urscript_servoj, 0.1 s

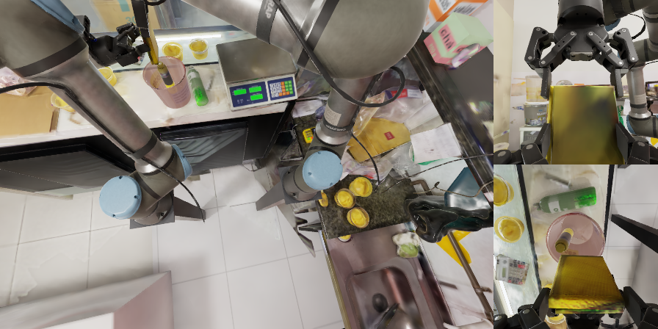R joints -36 -107 -71 -79 98 -217, 472 185 347, 1 23 -97, -100 -4 -2, 88. L joints -56 -115 -98 188 33 -160, 473 194 311, 3 -97 25, -100 -3 1, 77. Camera -116 4 751, 29 -12 -95, -15 -99 8
servoj([-0.6234, -1.8757, -1.2367, -1.3760, 1.7035, -3.7940]) # right
rq_move(0) # right
servoj([-0.9809, -2.0009, -1.7155, 3.2869, 0.5838, -2.7900]) # left
rq_move(32) # left

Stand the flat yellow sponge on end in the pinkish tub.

rq_move(12) # right
rq_move(149) # left
